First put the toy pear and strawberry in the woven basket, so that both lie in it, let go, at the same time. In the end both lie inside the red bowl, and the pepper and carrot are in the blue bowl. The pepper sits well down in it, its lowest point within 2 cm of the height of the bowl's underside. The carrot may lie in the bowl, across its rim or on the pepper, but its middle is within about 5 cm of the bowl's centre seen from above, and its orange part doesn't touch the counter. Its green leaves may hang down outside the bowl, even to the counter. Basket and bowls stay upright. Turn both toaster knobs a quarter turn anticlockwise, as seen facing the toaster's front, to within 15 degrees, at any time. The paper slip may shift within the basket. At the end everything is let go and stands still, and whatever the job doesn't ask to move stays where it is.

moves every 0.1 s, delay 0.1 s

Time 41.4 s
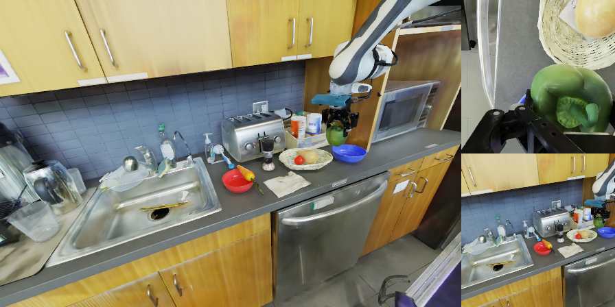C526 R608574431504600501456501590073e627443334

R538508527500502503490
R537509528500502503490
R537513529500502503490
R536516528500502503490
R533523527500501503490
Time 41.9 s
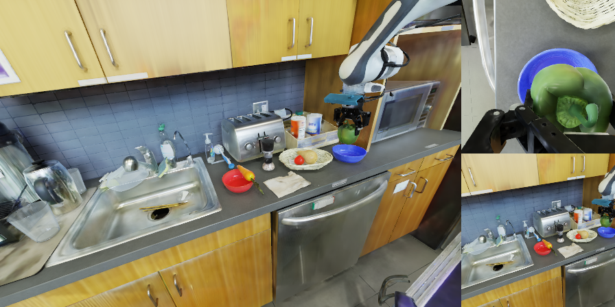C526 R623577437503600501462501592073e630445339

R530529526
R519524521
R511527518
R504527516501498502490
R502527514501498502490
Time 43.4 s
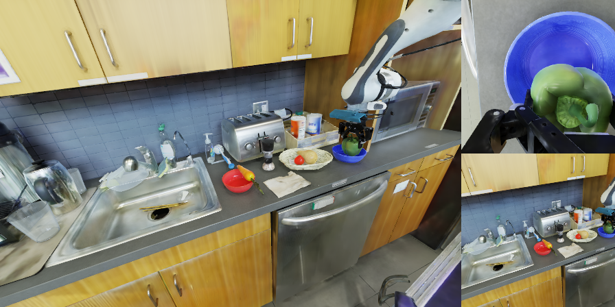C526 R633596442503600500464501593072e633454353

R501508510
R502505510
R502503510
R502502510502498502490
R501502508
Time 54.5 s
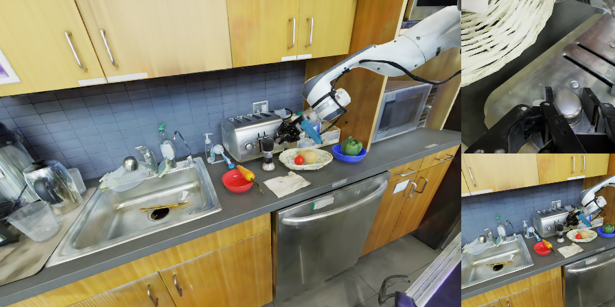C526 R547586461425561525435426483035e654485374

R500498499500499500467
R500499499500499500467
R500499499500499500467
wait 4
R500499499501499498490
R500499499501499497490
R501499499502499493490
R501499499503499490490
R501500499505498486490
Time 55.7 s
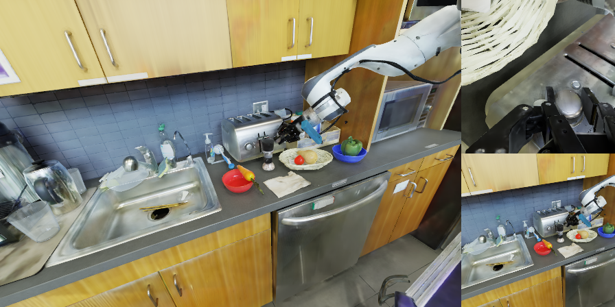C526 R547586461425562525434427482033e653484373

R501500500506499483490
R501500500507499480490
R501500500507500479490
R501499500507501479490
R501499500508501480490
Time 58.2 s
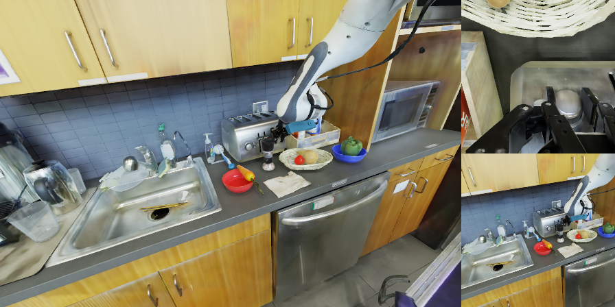C526 R549587461481589542406496466033e598463353

R499498501
R499499501
hold
R499498501
R499498501
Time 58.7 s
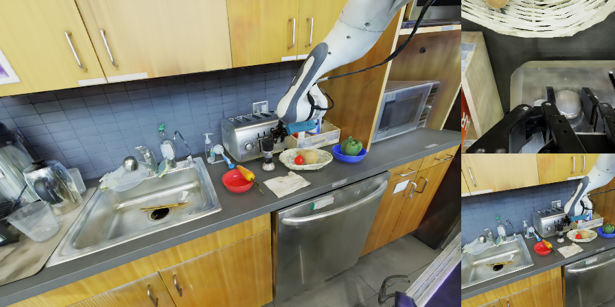C526 R549587461480588543406496466033e598463353

hold
R499498501500499500514
R499499501500499500512
R499499501500499500512
R500502499499499499506
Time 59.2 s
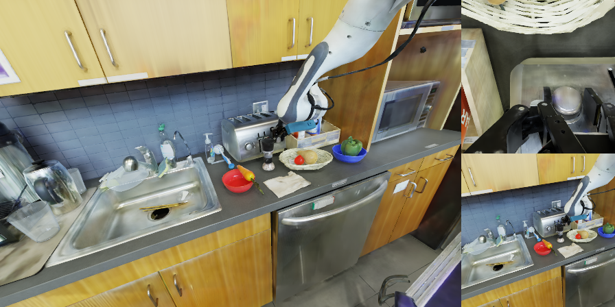C526 R549585462480588544406495466042e598463353

R500507498
R501510497
R501511497
R501511497
R501511497
R501511497
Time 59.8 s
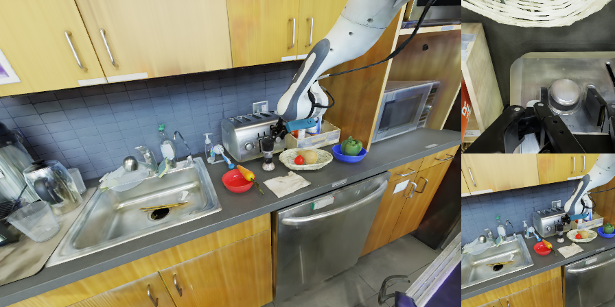C526 R549584462479587544406495466045e599462352

R501509499
R501505499499500503500
R501500498498501507500
R501497499496502514500
R503494501495503519500
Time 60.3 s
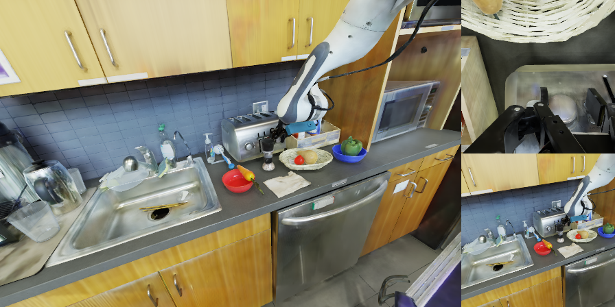C526 R548588459477589540407492466045e602464354

R504492503494503523500
R505492503494503524500
R504494503494504524500
R502497501494504524500
R499499500494504524500
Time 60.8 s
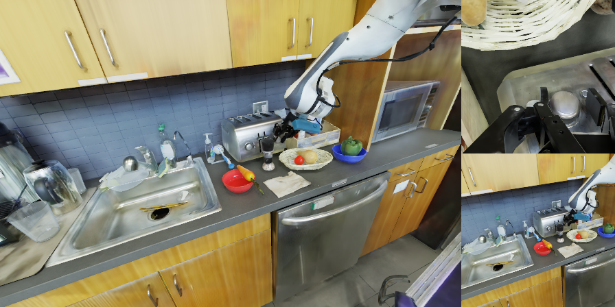C526 R548586460454583532412463471045e624466364

R497500499493504525500
R497500501493504525500
R496500502492504525500
R495500503493503522500
R494499504495502519500
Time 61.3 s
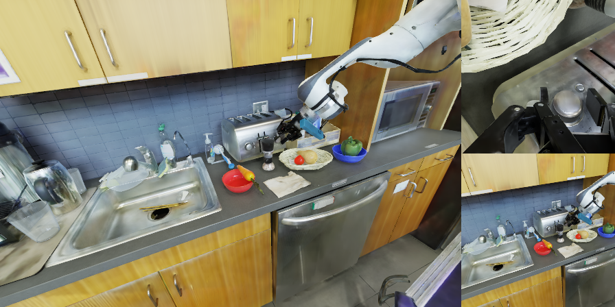C526 R549586460433570526426437479045e647477371

R493499504497502513500
R493499502498501508500
R493498500499500504500
R494497499
R496497499
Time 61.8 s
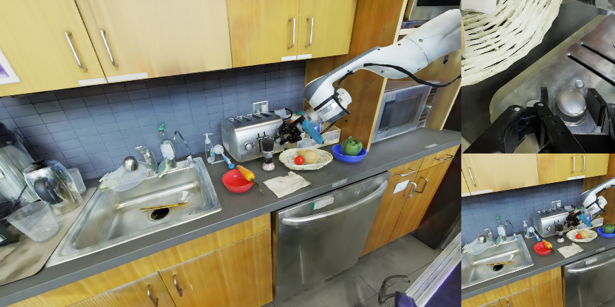C526 R548586461425561525434427483045e656486374

R498498499
R499499499
hold
hold
hold
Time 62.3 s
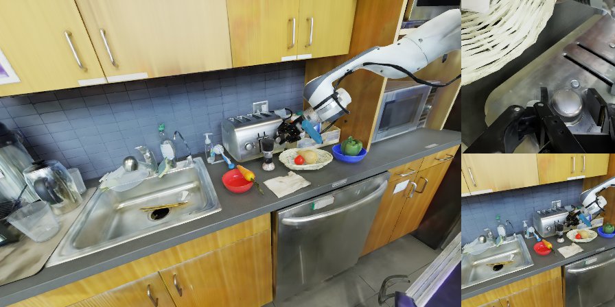C526 R547586461424561524435426483045e656486374

R500500499500500500460
R500500499500500500460
R500500499500500500460
R500500499500500500466
R500500499500500500466
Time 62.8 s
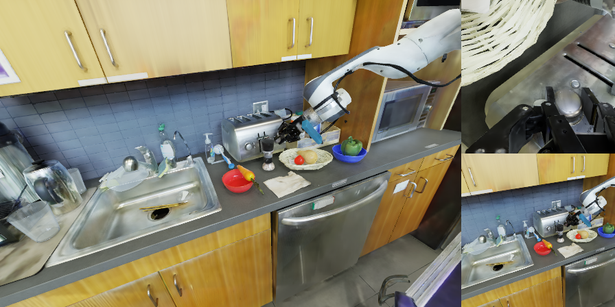C526 R547586461424560524435426483034e656486374

R500500499500500500466
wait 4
R500500500501500498490
R500500500501500496490
R500500500502500493490
R500500500504499490490
R501501500505499485490
R501501500506499482490
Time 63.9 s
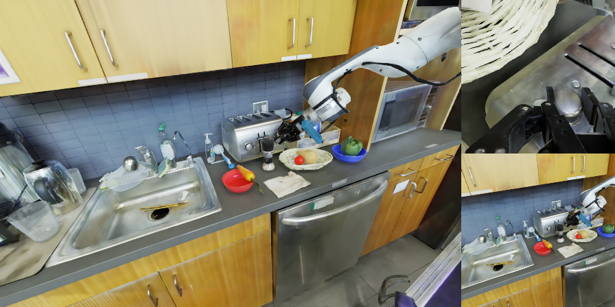C526 R547586461426562525433428481034e654484373

R501501501507499479490
R501501501507499479490
R501501501507500479490
R501500501507500479490
R501500501507500480490
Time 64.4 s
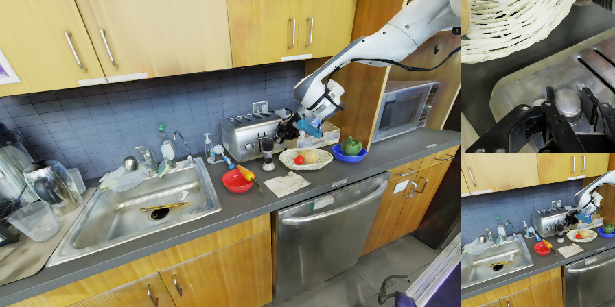C526 R548586461440575528420446474034e639473370

R501500501507500480490
R501500501507500481490
R501500501507501482490
R501500501507501482490
R501500501507501483490
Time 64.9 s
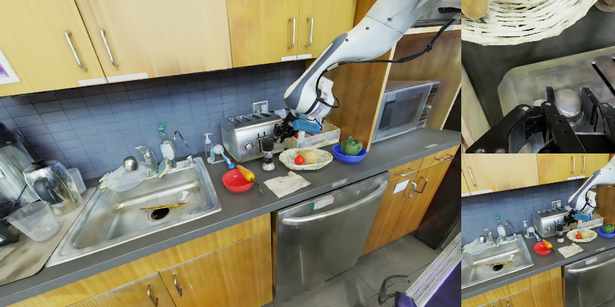C526 R548586461458584534411468468034e620465363

R501500501507501483490
R501500500507501484490
R500500500506502486490
R500500500504502489490
R500500500503502493490
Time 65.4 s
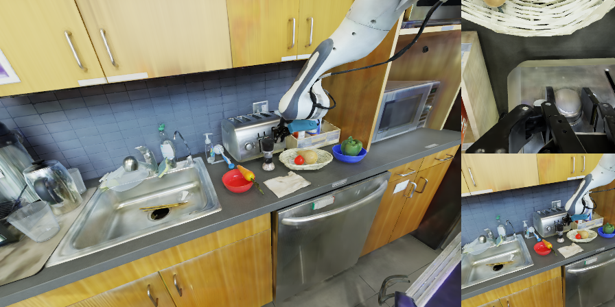C526 R549587461476588541407491464034e604463356

R499500500501502497490
hold
hold
hold
hold
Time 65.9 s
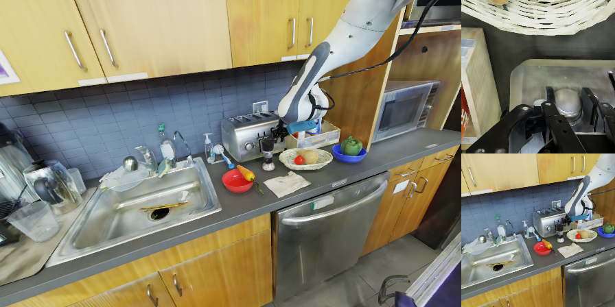C526 R549587461480588543407496463034e599463353

hold
hold
hold
hold
hold
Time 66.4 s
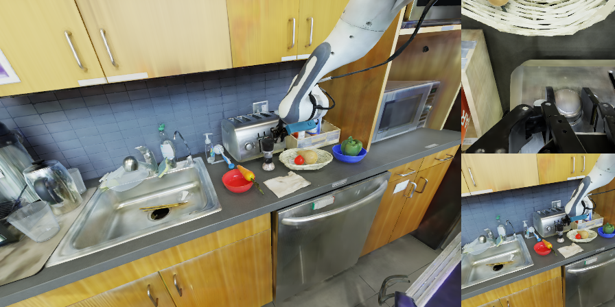C526 R549587461480588543406496465034e599463353

hold
hold
R499500500500500500516
R499499500500500500516
R499499500500500500516
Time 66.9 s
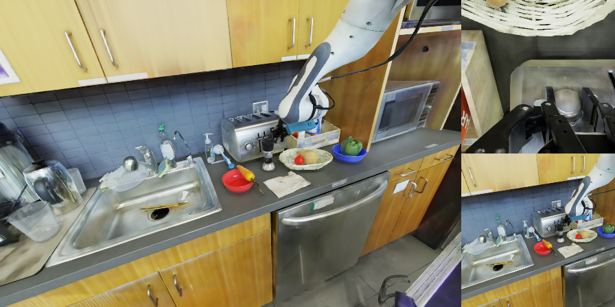C526 R549586461480588543406495466037e599463353

R501501500500499499509
R506489498
R509476495
R507462490
R504453484
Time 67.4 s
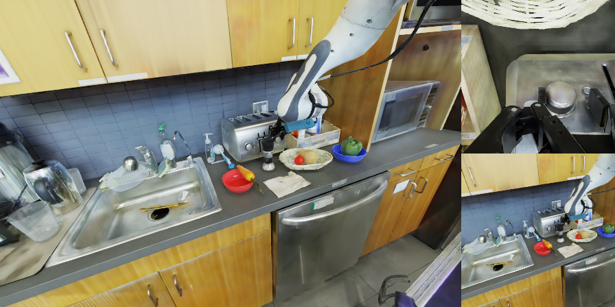C526 R547583462480588543406495466050e599462351

R494457477499499496512
R485466472499499493512
R475480469499499491509
R468491470499500490500
R468498475499500491500
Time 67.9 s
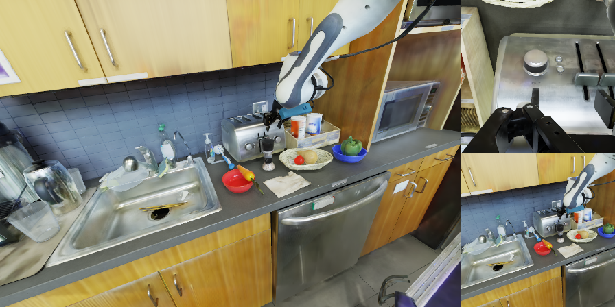C526 R540567456484588544406500465062e598455341

R468503480500500490500
R467506485500500489500
R468509490501500489500
R466514492501500489500
R468516495502499490500
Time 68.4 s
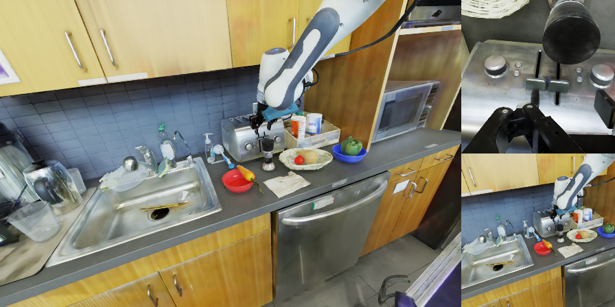C526 R526566445493590544407510465062e590455333

R472517497502499490500
R477516499501500491500
R486514503501500492500
R489512504501500493500
R492512505501500494500
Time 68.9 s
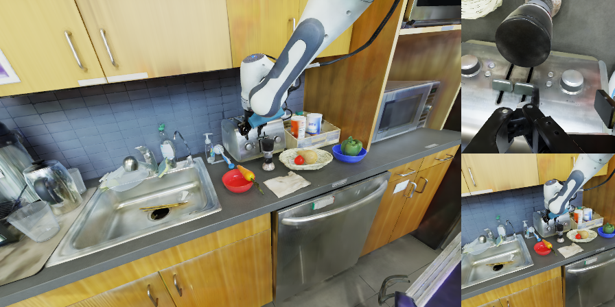C526 R515569440500590545408517464062e583460331

R492511503501500495500
R493511503501499495500
R493511502501499495500
R495511502501500495500
R495511502500500495500
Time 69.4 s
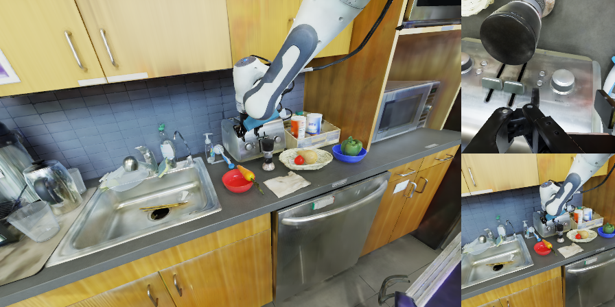C526 R511570440502589545409520464062e580462331

R495511502500500496500
R497510503500499496500
R500509504500499497500
R502509504500500497500
R502508504500500497500
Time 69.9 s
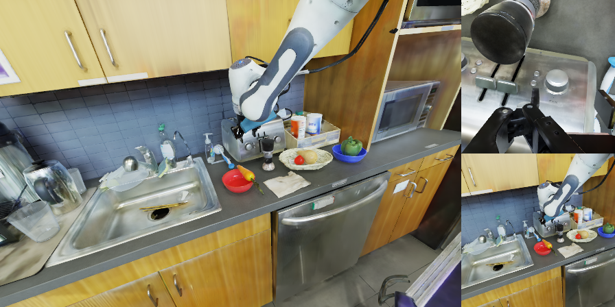C526 R509571439504589546409522464062e578464331

R502508504500500497500
R502508504500499497500
R502508504
R502506503
R501503503
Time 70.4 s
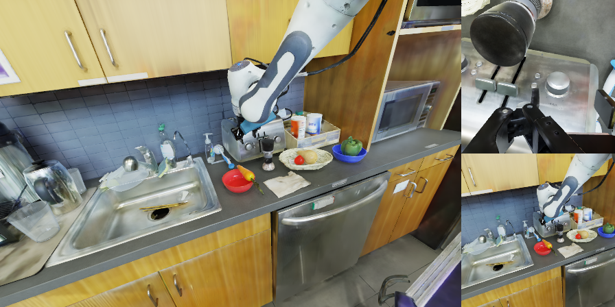C526 R510572439505589546410524464062e577465331

R501500502
hold
hold
hold
hold
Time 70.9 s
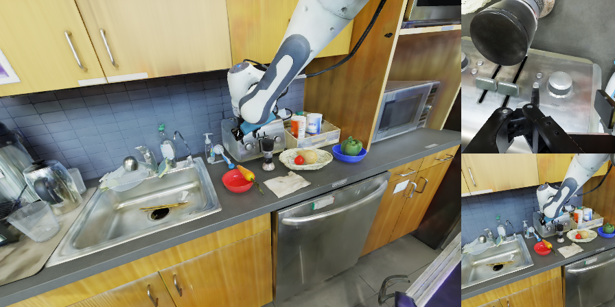C526 R510573441506589546410525465062e577465331

R500500498
R500500498
R500500498
R500500498
R500500498
R501510501
R503519505
R503519506
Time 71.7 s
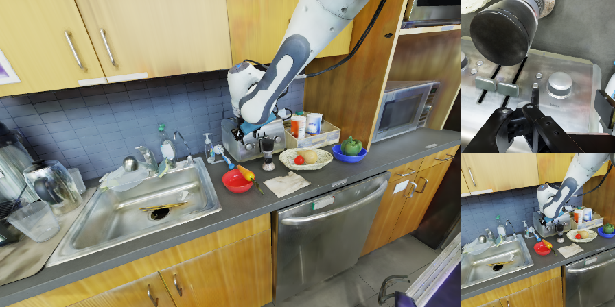C526 R510574440506589546410525464062e577466332

R502522509500501501484
R499522511501500501484
R496521512502500502487
R495516511
R494514511
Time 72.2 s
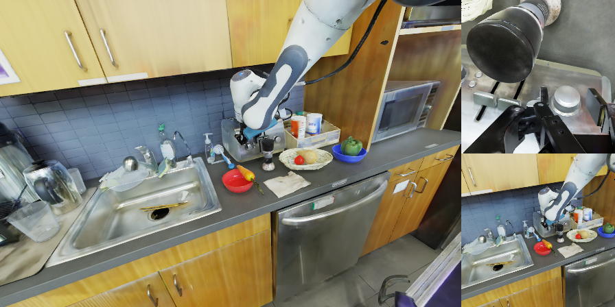C526 R513580442508589545410525464045e576468334

R493512510
R493512510
R493512510
R493512510
R493511510
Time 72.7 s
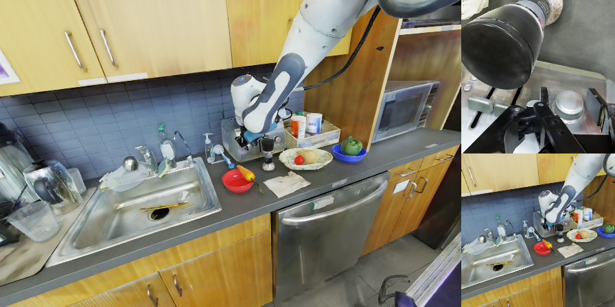C526 R513583444508589545410526464045e575471336

R493510509
R493508508
R493506506
R493505505
R493504505
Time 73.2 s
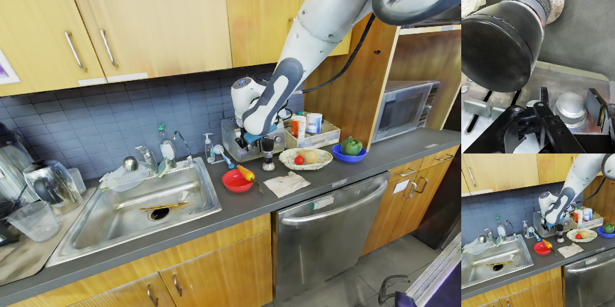C526 R513585445508589545410526464045e574472337

R494504505
R495504504
R497504502
R498502501
hold
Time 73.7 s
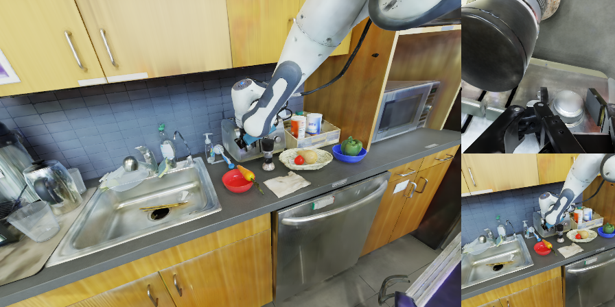C526 R511586446506589546410524464045e573473337

hold
hold
hold
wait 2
R501500499500501500460
R501500499500501500460
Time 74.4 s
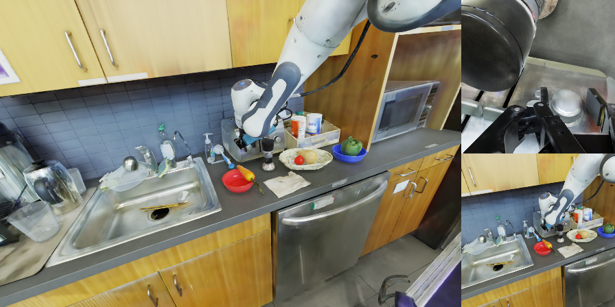C526 R511586446505589546410524464044e573474337

R501500499500501500460
R501500499500500499467
R501499499500500499467
R501499500500500499467
R501500500
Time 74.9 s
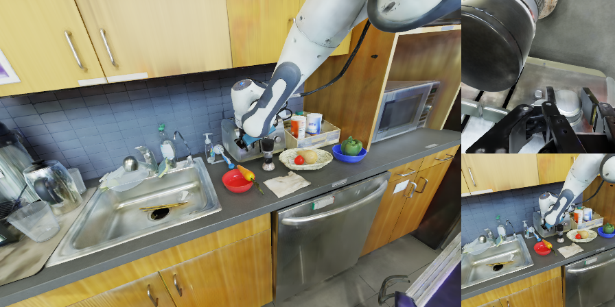C526 R511586446505589546410524465033e573474337

R501500499
R501499500
R501499500
R502499500500500498490
R502499500501500496490
R502499500502500493490
R502499500503500490490
R503499500505499486490
R503499500506499483490
R503499500507499482490
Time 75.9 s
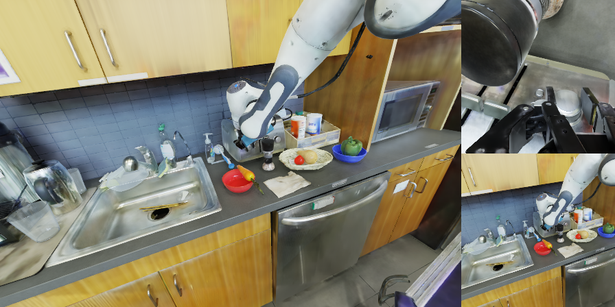C526 R511586446512587548412532464033e571476336

R503499500507499481490
R503499500507499481490
R503499500507499481490
R503499500507499481490
R503499500507500481490
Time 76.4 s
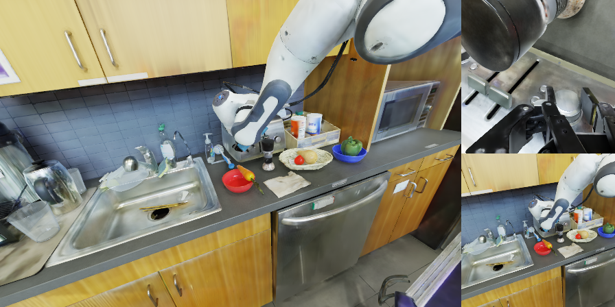C526 R511586447529578555423553465033e565482332

R503499500507500481490
R503498500508500481490
R503498500508500482490
R502498500508499482490
R502498500508499481490
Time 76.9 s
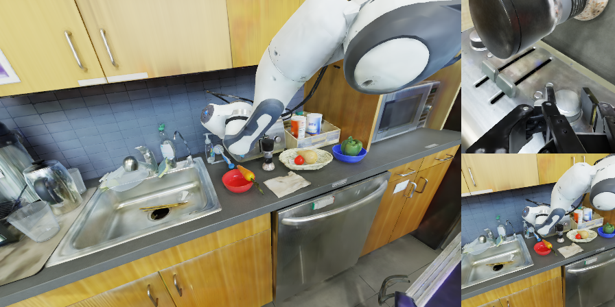C526 R512585447543566562437571469033e560491330

R502498500508499481490
R502498500507500483490
R502499500505500486490
R502499500504500490490
R502499500502500494490
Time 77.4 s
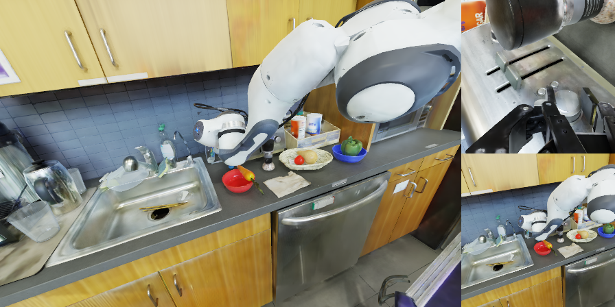C526 R512585447553552567451583474033e557500329

R502499500501500496490
hold
hold
hold
hold
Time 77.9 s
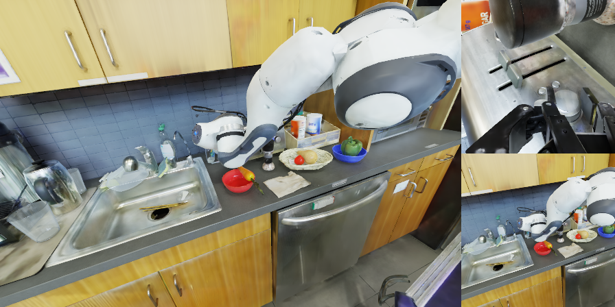C526 R512585447555549568454585475033e557502329

hold
hold
hold
hold
hold
R501500500500500500514
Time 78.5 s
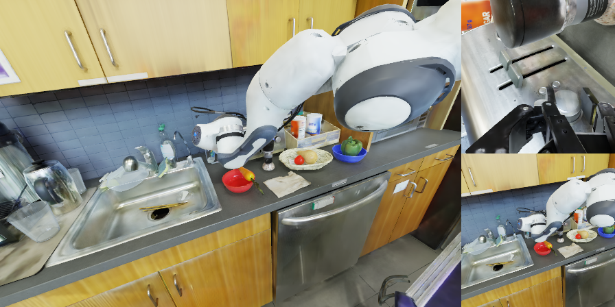C526 R512585447555549568455586475033e556503329

R501500500500500500513
R501500500500500500513
R499500501500499500506
R496501501
R496502500
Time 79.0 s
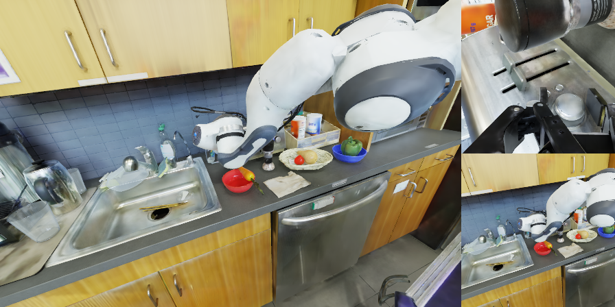C526 R513585447557548567456586476046e556503329

R496502500
R497502501
R498502501
R498502502
R499501501
R500501499499500504500
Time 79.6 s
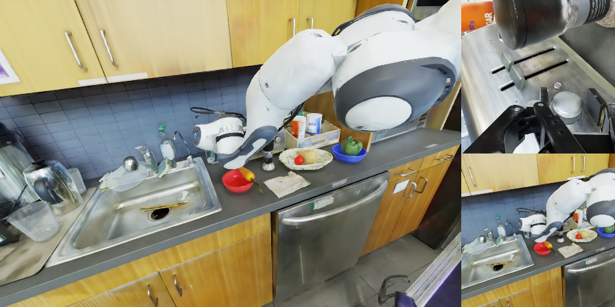C526 R513585447556548568456586476045e556502328

R501501497497501508500
R502500496495502515500
R503499494493504521500
R504498492490506525500
R504498490489506528500
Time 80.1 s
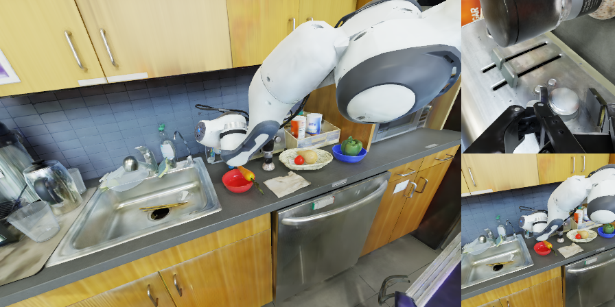C526 R512586448549555568448581472045e558498329

R503498490488506529500
R502498490488506529500
R501498489488506529500
R500498489489506529500
R498497489489506529500
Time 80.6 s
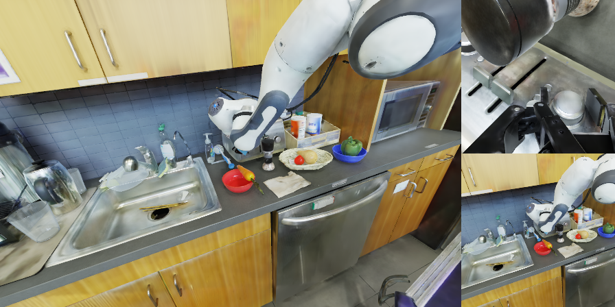C526 R512587448531575558426558465045e564485332

R498497490489506529500
R499498492490506525500
R500497494491505521500
R501496494493503514500
R501495494495502508500
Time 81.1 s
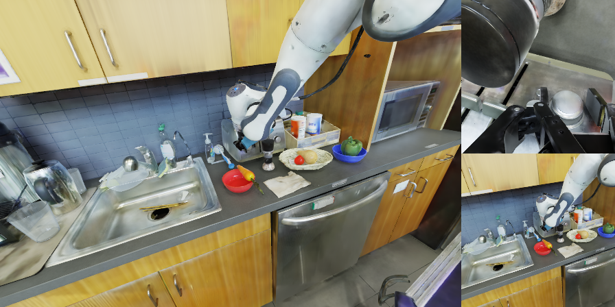C526 R511587448510586550412531465045e572476337

R500495494496502505500
R500495494496501504500
R499496495497501503500
R500496495497501503500
R500496495497501502500
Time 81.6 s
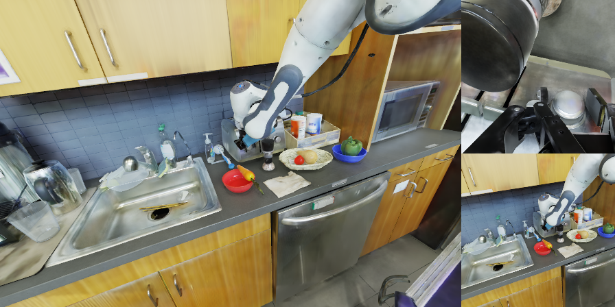C526 R511587447507588548410527465045e573474339

R500497495
R500499496
R501501498
R501502499
R501502500
